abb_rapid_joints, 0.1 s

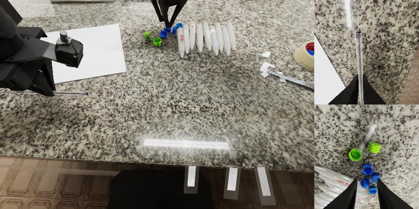R joints -106 5 112 -59 -92 68 67, 605 5 46, 0 -1 -100, 88 47 0, 33. L joints 121 -61 -119 130 95 -27 -79, 371 229 47, 0 0 -100, -100 3 0, 7. Torso joints 100. Base. Camera 220 27 258, 50 0 -87, 1 -100 1
T_ROB_R: MoveAbsJ [-105.5,5.2,112.0,-58.8,-92.4,67.8,67.4], vmax, fine, tool0;
T_ROB_R: g_MoveTo 33.3;
T_ROB_L: MoveAbsJ [121.3,-60.9,-118.7,130.5,95.5,-26.6,-78.8], vmax, fine, tool0;
T_ROB_L: g_MoveTo 6.7;
Set_torso [100.0];
Set_base [0.0,0.0,0.0];

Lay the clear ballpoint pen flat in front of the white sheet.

T_ROB_R: MoveAbsJ [-105.5,5.0,112.0,-58.5,-92.4,67.9,67.4], vmax, fine, tool0;
T_ROB_R: g_MoveTo 34.6;
T_ROB_L: g_MoveTo 0.0;
